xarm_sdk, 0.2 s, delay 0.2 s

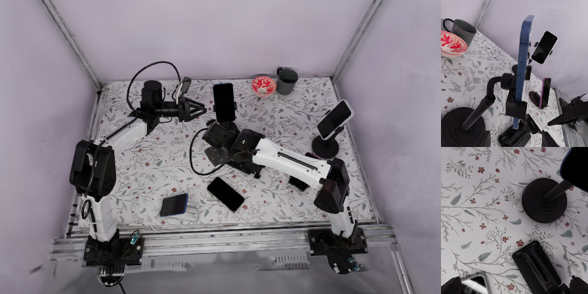R 312 0 162, 52 15 -84, 49 -86 15, 94. L 443 70 218, 11 -98 -17, -80 -19 57, 47. Camera -107 32 971, 46 -3 -89, -4 -100 1
right.set_servo_cartesian([312.0, -0.1, 162.2, 170.2, -31.1, 34.7])
right.set_gripper_position(846)
left.set_servo_cartesian([442.8, 69.6, 218.3, 107.0, -53.7, -7.5])
left.set_gripper_position(423)

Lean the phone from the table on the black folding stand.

right.set_servo_cartesian([255.6, 9.7, 127.7, 175.6, -21.3, 40.1])
right.set_gripper_position(849)
left.set_servo_cartesian([442.7, 69.7, 218.0, 107.2, -53.6, -7.6])
left.set_gripper_position(428)
